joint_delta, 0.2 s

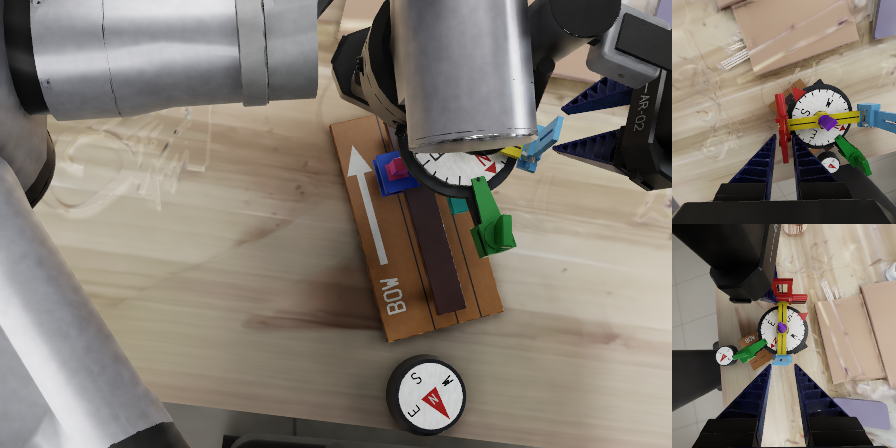R joints -63 -52 44 -115 -83 78 -98, 336 -25 231, 2 50 -86, 98 -19 -8, 35. L joints -71 56 -60 -120 70 87 29, 346 110 191, 20 -8 -98, -32 -95 1, 25. Camera 126 220 847, 17 -10 -98, 9 -99 12

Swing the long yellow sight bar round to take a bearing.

R488475475487467517499502 L500500500500500500500499
